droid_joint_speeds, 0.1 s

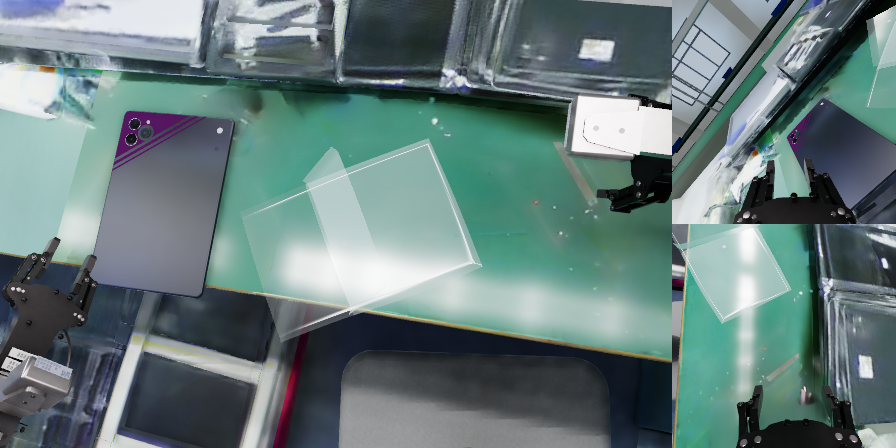R joints 35 58 -39 -122 1 50 65, 383 -138 153, 26 42 -87, 96 -14 22, 70. L joints 44 6 -53 -110 3 -36 -48, 273 445 136, 95 -21 -23, -31 -65 -69, 36. Camera 147 3 850, 23 19 -96, 5 -98 -18

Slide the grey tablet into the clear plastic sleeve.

[0.77, -0.29, -1.03, 0.23, 0.01, 0.10, -0.10, 0.00, 0.13, 0.09, 0.05, 0.35, 0.22, -0.52, 0.38, 0.49]
